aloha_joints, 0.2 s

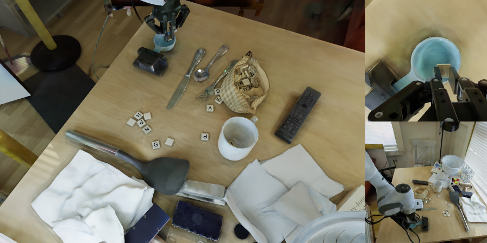R joints -6 11 -2 -159 -2 171 -29, 369 -45 52, -1 0 -100, -42 91 1, 17. Camera 961 -1 596, -47 0 -88, 0 100 0
[-0.099, 0.198, -0.034, -2.779, -0.027, 2.979, -0.513, 0.19]

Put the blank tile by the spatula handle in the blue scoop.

[-0.099, 0.197, -0.034, -2.779, -0.027, 2.978, -0.513, 0.36]
